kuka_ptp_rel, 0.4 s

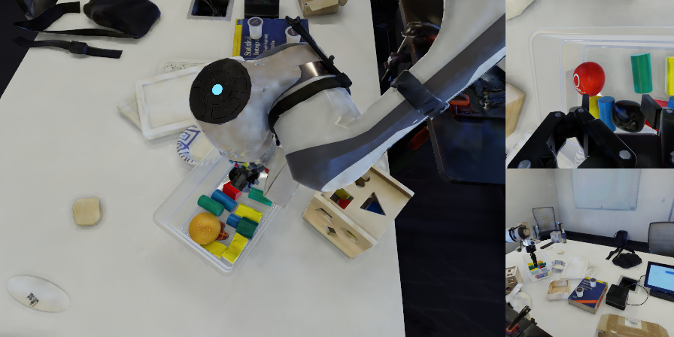R joints 44 57 -19 -89 10 130 54, 558 264 103, -15 -25 -96, 49 82 -29, 64. Camera 557 542 647, 4 -45 -89, -100 -7 -1

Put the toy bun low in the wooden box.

PTP_REL {A1 0.78, A2 -1.97, A3 -0.72, A4 0.11, A5 -0.23, A6 -1.82, A7 0.16}
GRIP(63.6)
